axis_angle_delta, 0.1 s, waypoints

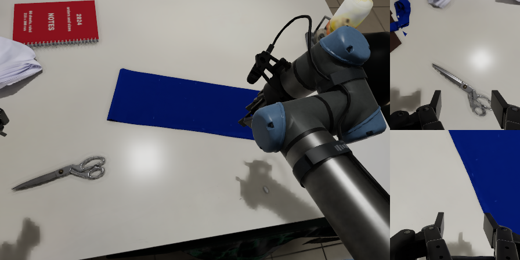R 461 -306 229, 10 28 -95, 78 -62 -10, 48. L 416 270 297, 26 13 -96, 76 -64 13, 59. Camera 154 -30 851, 40 -19 -90, -17 -98 13

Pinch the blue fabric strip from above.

right position: 3.5 2.5 -7.9; rotation: 0.05 0.26 0.97 20.8; gripper: 3.2
left position: 1.7 -4.2 -5.5; rotation: -0.24 0.18 0.95 23.2; gripper: 4.4
